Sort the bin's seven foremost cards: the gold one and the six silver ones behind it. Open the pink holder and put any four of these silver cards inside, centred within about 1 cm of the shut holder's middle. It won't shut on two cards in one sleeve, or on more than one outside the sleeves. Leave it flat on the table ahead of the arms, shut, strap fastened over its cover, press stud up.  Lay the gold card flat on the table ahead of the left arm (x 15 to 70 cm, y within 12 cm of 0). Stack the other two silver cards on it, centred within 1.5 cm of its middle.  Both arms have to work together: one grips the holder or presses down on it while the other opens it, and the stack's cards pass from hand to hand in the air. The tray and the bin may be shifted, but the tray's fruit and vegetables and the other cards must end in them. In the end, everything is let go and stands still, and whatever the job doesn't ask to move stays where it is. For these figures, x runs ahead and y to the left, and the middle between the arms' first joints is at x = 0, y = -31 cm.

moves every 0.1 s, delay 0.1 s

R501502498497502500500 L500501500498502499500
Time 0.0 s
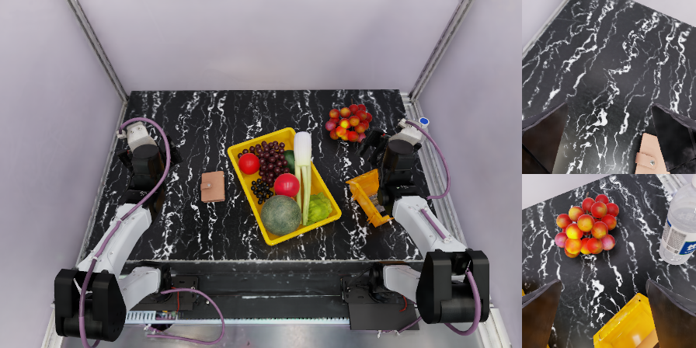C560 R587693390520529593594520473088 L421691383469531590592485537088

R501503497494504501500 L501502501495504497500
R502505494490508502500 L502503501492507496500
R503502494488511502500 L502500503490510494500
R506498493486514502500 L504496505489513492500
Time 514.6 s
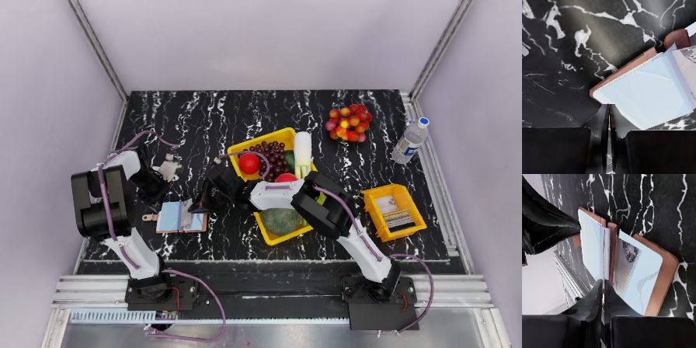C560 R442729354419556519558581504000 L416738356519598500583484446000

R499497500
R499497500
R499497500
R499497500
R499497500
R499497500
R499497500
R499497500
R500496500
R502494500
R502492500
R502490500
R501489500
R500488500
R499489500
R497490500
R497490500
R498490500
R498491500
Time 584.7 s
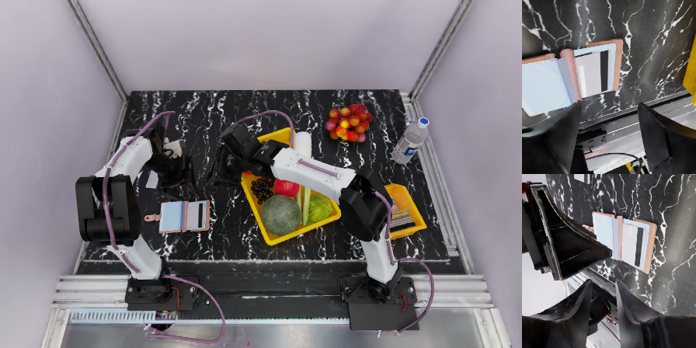C560 R461701363433570524573568502023 L443718361537593503592463508059

R502509499
R501506499
R501503499
hold
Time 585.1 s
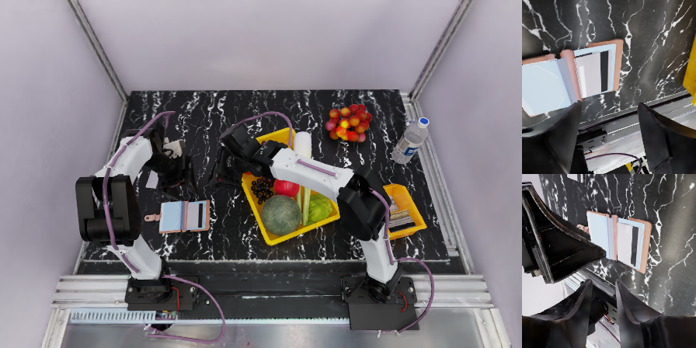C560 R462703362435572523574567501023 L443718361537593504592463508059

hold
hold
hold
hold
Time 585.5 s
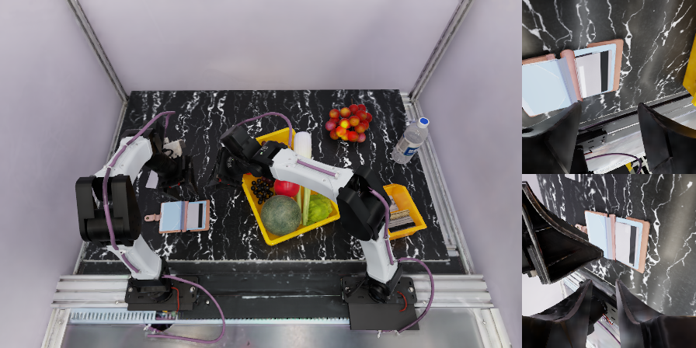C560 R462704362435572523575567501023 L443718361537593504592463508059

R499498500
R499498500 L495501503501500501500
R499498500 L489502506502500503500
R499498500 L481504511503501505500
R499498500 L475506516505502508500
R499498500 L468509521506503511500
R499498500 L462513523506504514500
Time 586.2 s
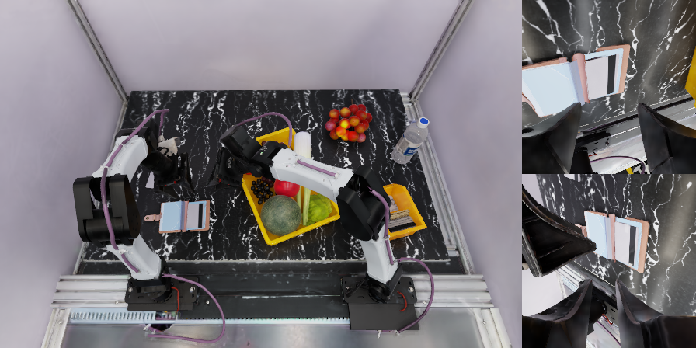C560 R462704362435573523575566501023 L439718364536593507593464508059

R499498500 L455515526505506516505
R499498500 L450515529506507518505
R499498501 L444516533506509520506
R499498501 L440517534506510522500
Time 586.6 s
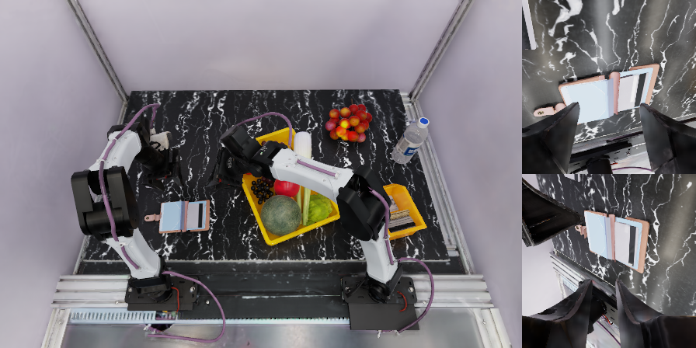C560 R462704362435573523575566501023 L427720371525596512597474503064

R499498501 L442520532505511523500
R499498501 L446522529505512523500
R499498501 L461526520503510517500
R499498501 L473528514501507512500
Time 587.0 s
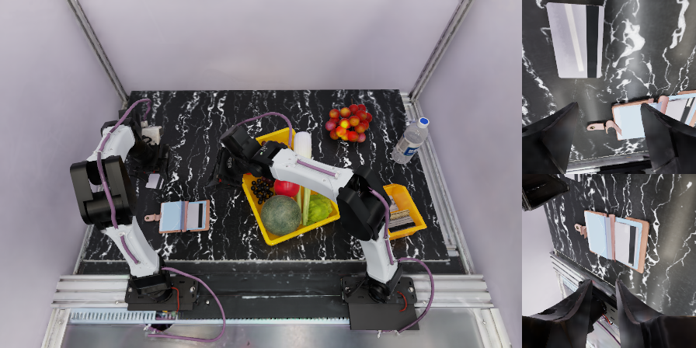C560 R462704362435573523575566501023 L413725379510598516599491494066

R499498501 L483527509500504508500
R499498501 L489527505500502506500
L492521501499501505500
R499498501 L494517497498501504500
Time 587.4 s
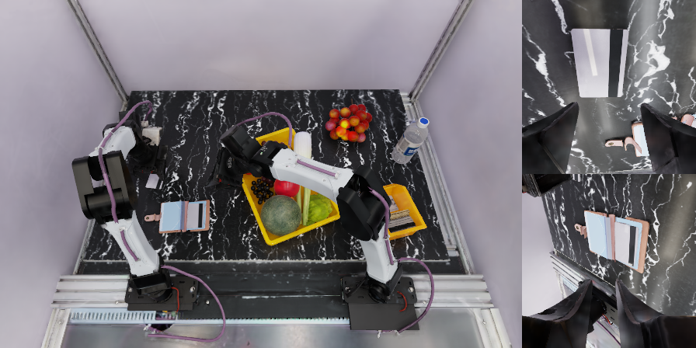C560 R462704362435573523575566501023 L409730383506598519599496490066

L495514496497501504500
L495513495497500503500
L495513494496500503500
L496513493496500503500
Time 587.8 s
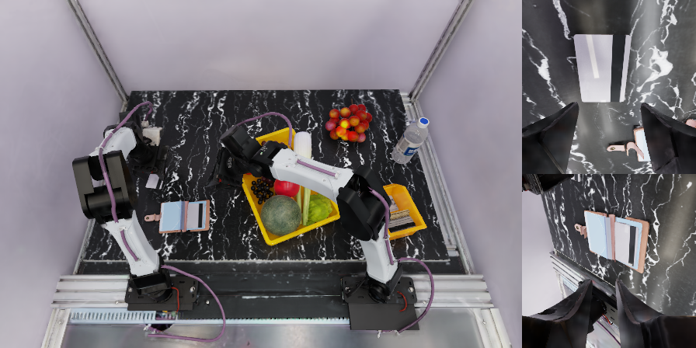C560 R462704362435573523575566501023 L409731384505598521599497490066

L497512493496500503500
L498508495497500502500
L498502499
hold
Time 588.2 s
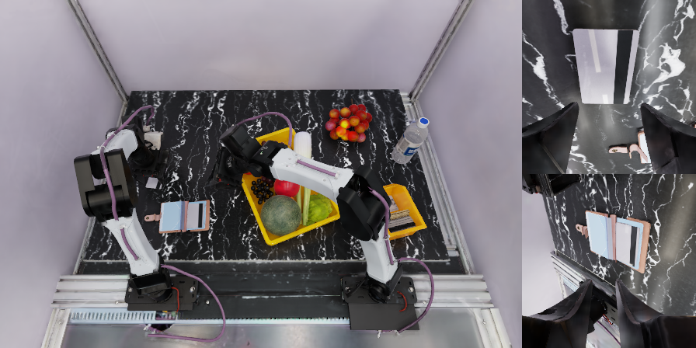C560 R462703362435572523574567502023 L408735382503599517600499490066

L500498502
L501498502
L501498502
L501498502
L501498502
L501498502
L501498502
L501498502
L499502501501502500500
L498505501501503500500
L498507501501503500500
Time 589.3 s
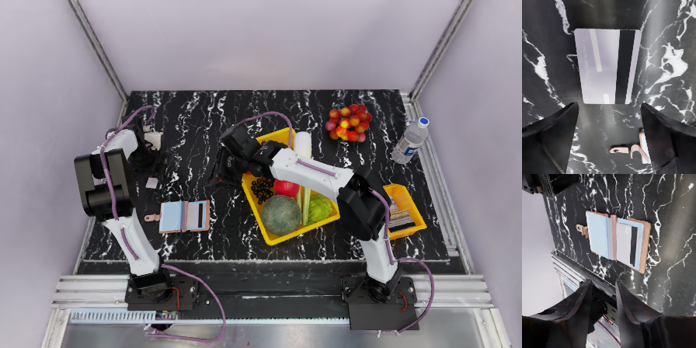C560 R462703362435572523574567502023 L407735382502599517599500490066

L498510499
L499512497
L500514495
L501513494
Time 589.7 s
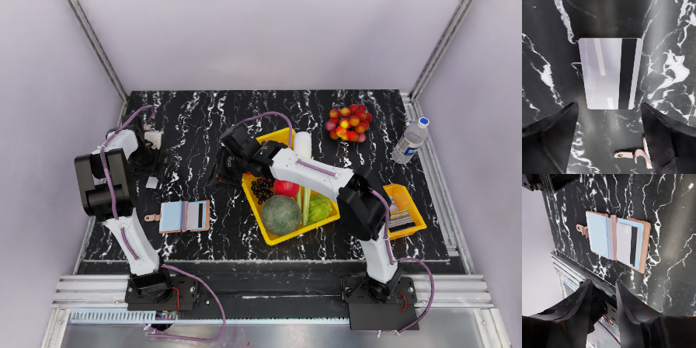C560 R462703362435572523574567502023 L407735384502598519599501487066

L501511493
L500508494498500499490
L501507494498500499490
L501507493498500499492
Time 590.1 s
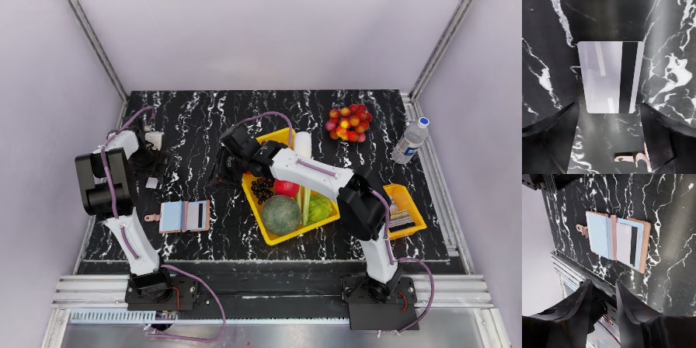C560 R462703362435572523574567502023 L407736384502598519599501487060

L501507493
L501506493
L500504496
L499502499499500499495
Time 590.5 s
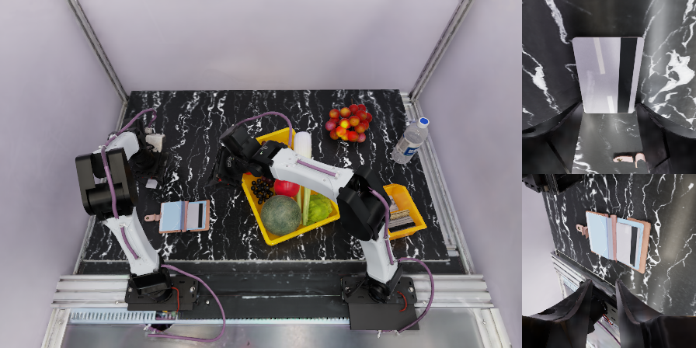C560 R462703362435572523574567502023 L407738382502598517599500487057

L499501499500500499495
hold
hold
hold
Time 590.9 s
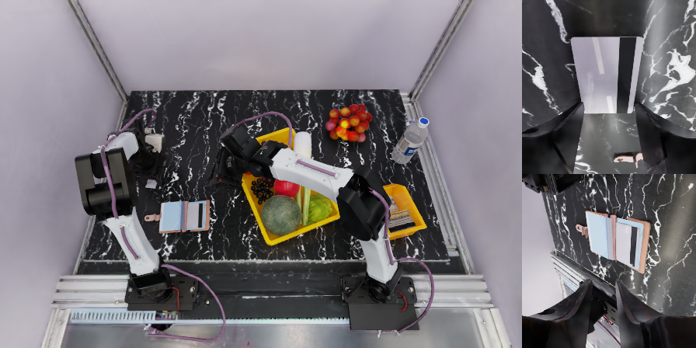C560 R462703362435572523574567502023 L407738382503598517599500487054

hold
L501501500500500500493
L501501500500500500493
L501501500500500500493
L500501500499500500504
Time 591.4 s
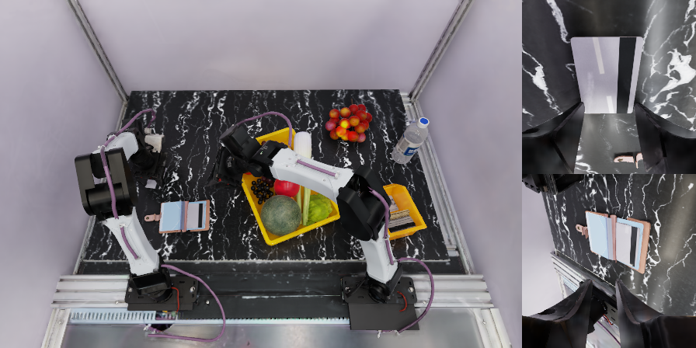C560 R462703362435572523574567502023 L407738382503598517599499487053

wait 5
R499503503500502503500 L500496499
R498505506500503506500 L501491500
R497509510500505510500 L505483497500500498500
R498515512499507512500 L510475495501499495500
R498513514499508514500 L520465491502497490500
R497507517500508516500 L530455487503496485500
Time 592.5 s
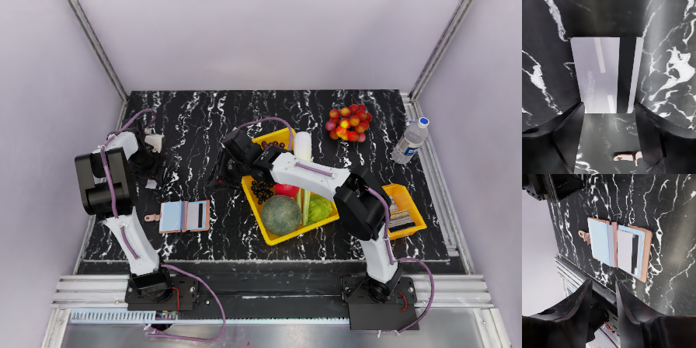C560 R461708364432568526571571499023 L407738381504599516599498487053

R495501517501507516500 L538448487504495483500
R495500515501506516500 L542446487506495482500
R496500512500505514500 L546453487505497481500
R497504509499504512500 L550462484504498481500
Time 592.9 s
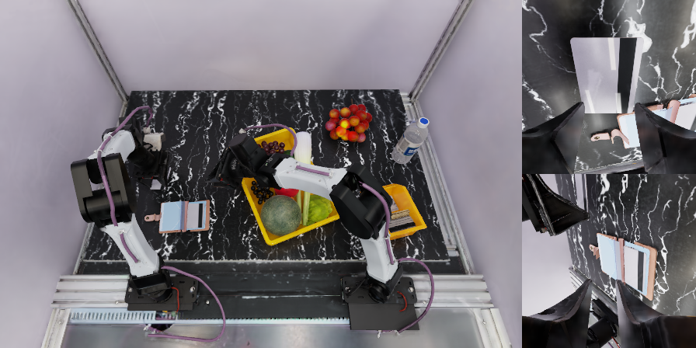C560 R460709369426559533561579496023 L415729377517597516598484491053

R499505505498503508500 L555470480501500480500
R501505502498501505500 L556473478500501480500
R502505500498500503500 L554473480500502481500
R503505499498500502500 L551472482501502482500
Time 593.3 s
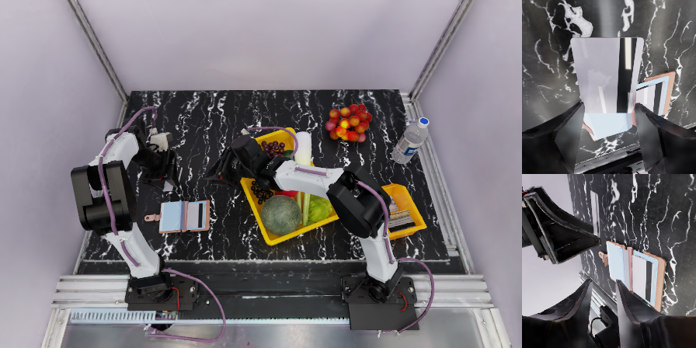C560 R458709371423553536555583496023 L429725372534593514594467491053

R504507498497500502500 L548472484501502483500
R505507498497500501500 L545472484500501483500
R505507498497500501500 L541474485500501485500
R503503498 L537475485500501486500
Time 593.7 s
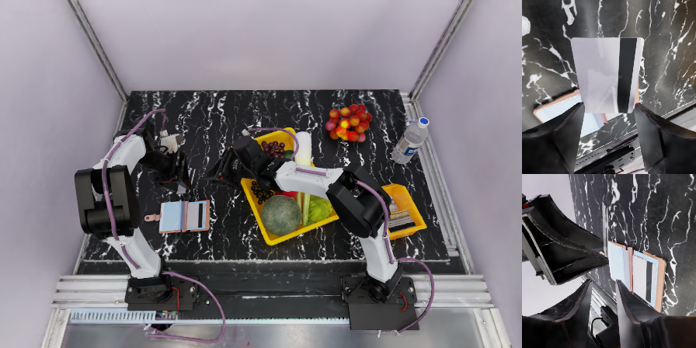C560 R459710371423553535555583495023 L438722369544589512590457489053

L533476486500501488500
R499499498 L529476488501501489500
R499498499 L522478491501500491500
L516480492502500493500
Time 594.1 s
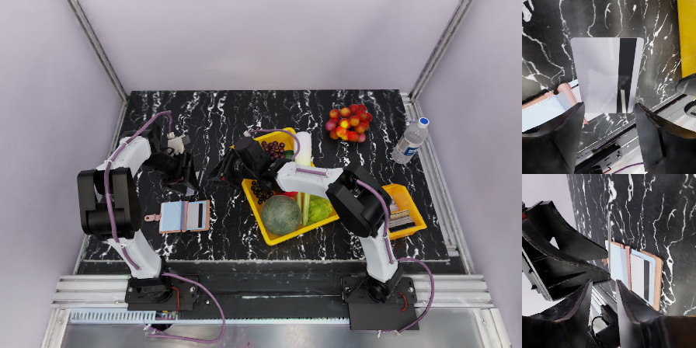C560 R459711371422553535554584493023 L445721367551585509586449489052

L512481494502500495500
L511482494503500496500
L510482494503500496500
L510482494503500496500
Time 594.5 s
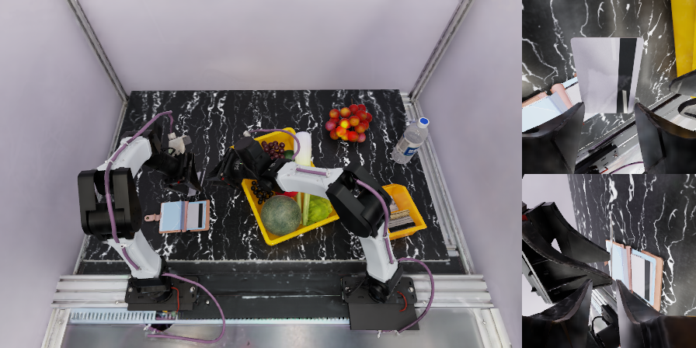C560 R459711371422553535554584493023 L446720366553584509585448490052

L509483495503500497500
L506488497502500498500
L503495498
hold
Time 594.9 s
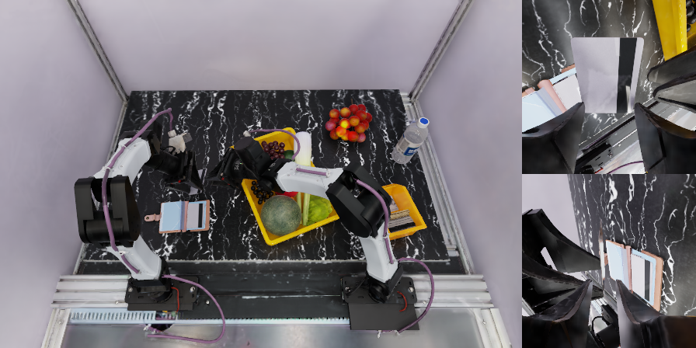C560 R459711371422553535554584493023 L449715365555582512583446488052

L499503500
L499503500
L499503501
L499503501
L499502501
L499502501
L499502500
L499502500
L499502500
R497501501 L499502500
R493503501501499499500 L499502500
R490504502502499499496
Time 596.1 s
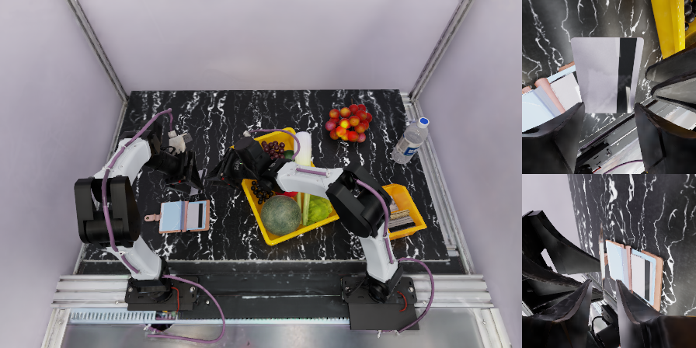C560 R459711371422553535554584493023 L449715365556582511583445489052

R488506503
R485507503502499499494
R483507503503499499500
R486504504503499500500
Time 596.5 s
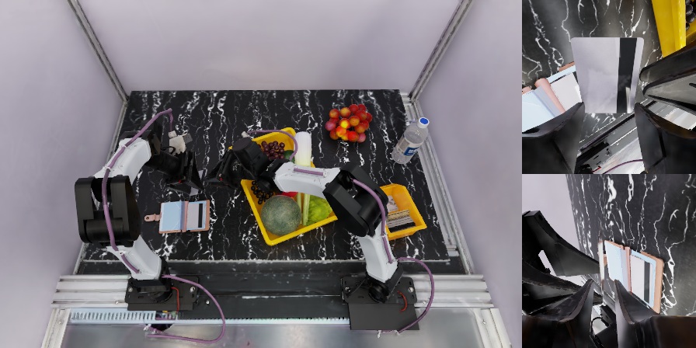C560 R457712371422553534554584493019 L449715365556582511583445489052

R490501504503500500500
R493500505503500500500
R493498506503500500500
R493498505503500500500
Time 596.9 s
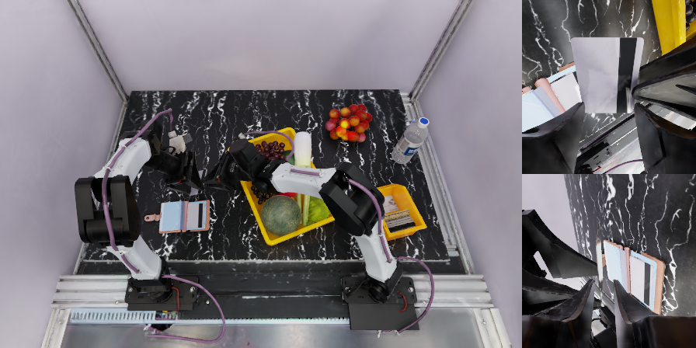C560 R456713370422553533555583494018 L449715365556582511583445489052

R494498505503500500500
R495500504
R497502502
R498502501
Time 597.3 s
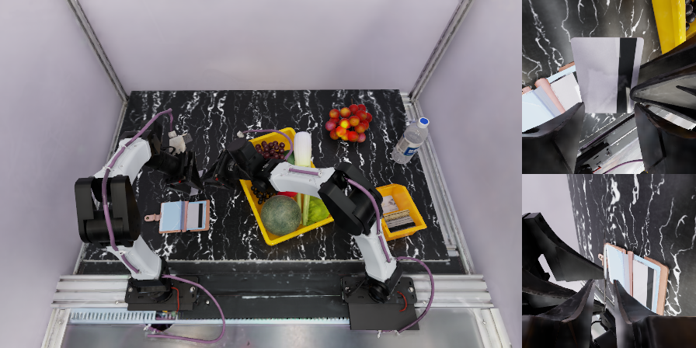C560 R455713372422552534555584496018 L449715365556582511583445489052

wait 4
R500498500
R500498500
R499498500500500501492
R499498500500500501492
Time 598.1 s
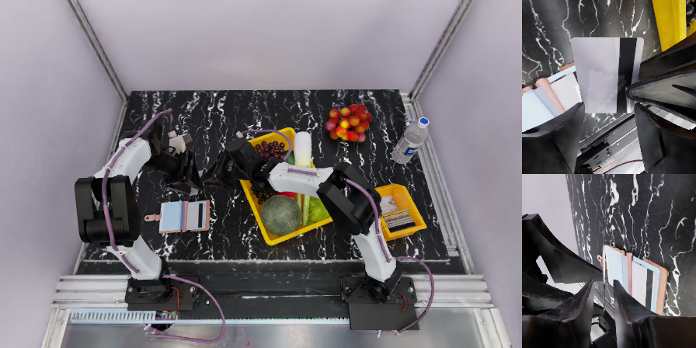C560 R454713372422553535555583496016 L449715365555582511583446489052

R499498500500500501494
R499498500
R499498500500500501489
R499498500500500500490
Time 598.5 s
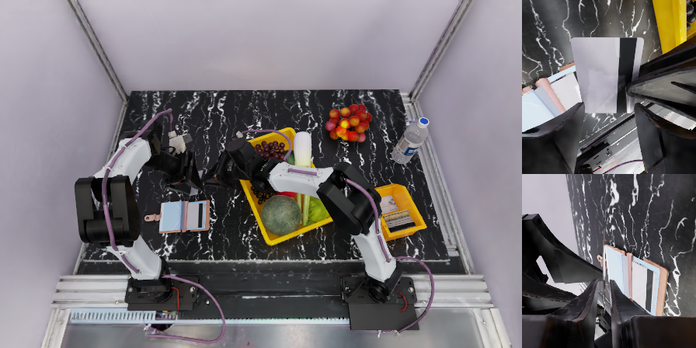C560 R454713372422553535555583496007 L449715365555583511583446489052

R499498500
R500498501
R500498501
R500498501
R500498501
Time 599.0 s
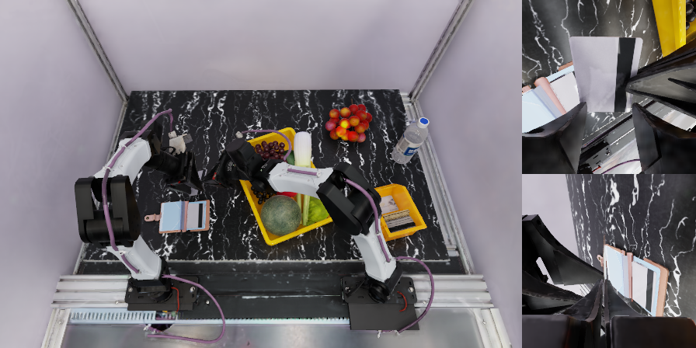C560 R454713372422553535555583496000 L449715365556582510583445489047

hold
R500498501
hold
hold
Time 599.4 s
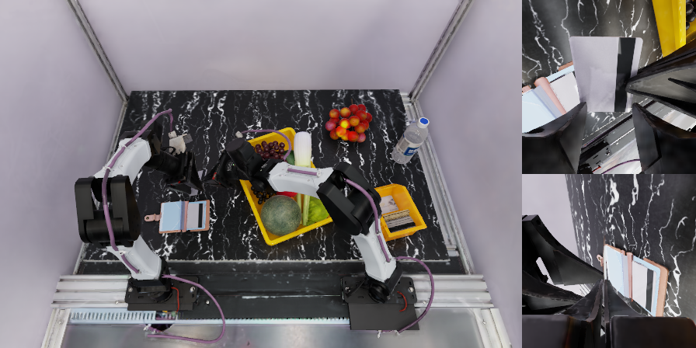C560 R454713372423553534555583496000 L449715365556582510583445489047

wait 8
L500500501500500500514
L500500501500500500509
L501500501500500499506
L502499501
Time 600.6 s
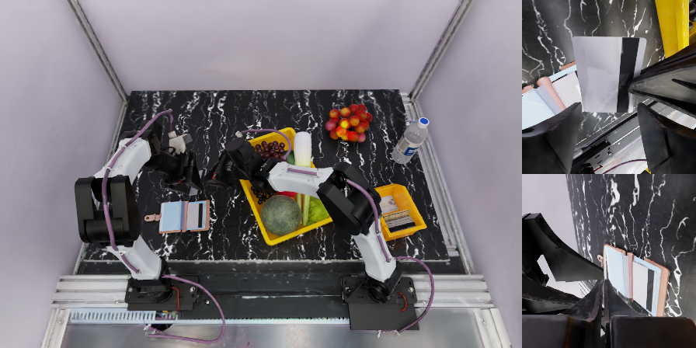C560 R454712372422552535555584497000 L449716365555583510584446489057

R501503499 L502499501
R502503498 L502499501
R502503498 L502499500
R502503499 L502499500500500499509
R502503499 L502498500500500499509
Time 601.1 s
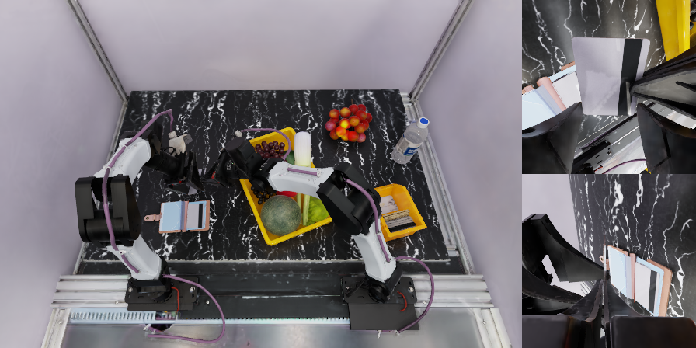C560 R454712372422552535555584497000 L449716365555583510584446489058

R502503499 L502498500500500499507
R501503498 L501498501
R501503498 L501498501
R501503499 L502498501
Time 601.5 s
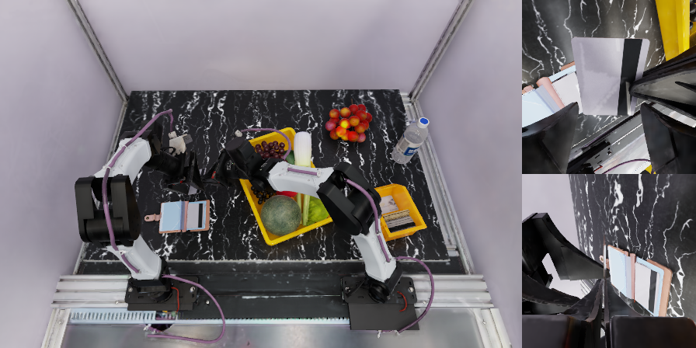C560 R454712372422552535555584497000 L449716365555583510583446489065

R507499497 L498493500
R512494494 L493488499
R523486492499501499500 L490484499
R531473492500502499500 L489482499
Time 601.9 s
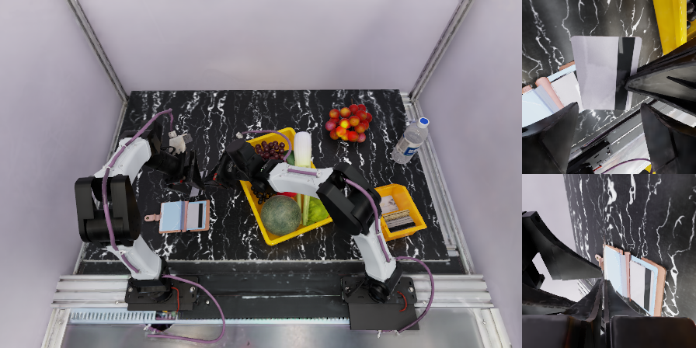C560 R455715371423554534556583496000 L449715365555583510583446489065

R548460500501504496500 L490485498
R562457508501507493500 L493489496
R573464512499509488500 L496492496
R579476510497510484500 L497493498
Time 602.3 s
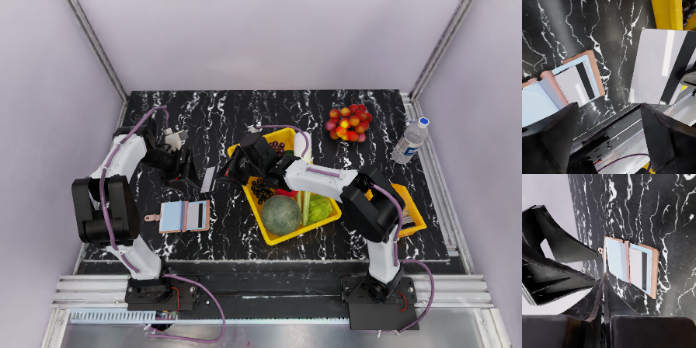C560 R467703371425554538557582494000 L447712365556583510583445489065

R579486506494510481500 L491497498503503502494
R581493503493511480500 L485500497504506505494
R583494502491512479500 L476505495505510509483
R583491502492512480500 L469510493505513513487
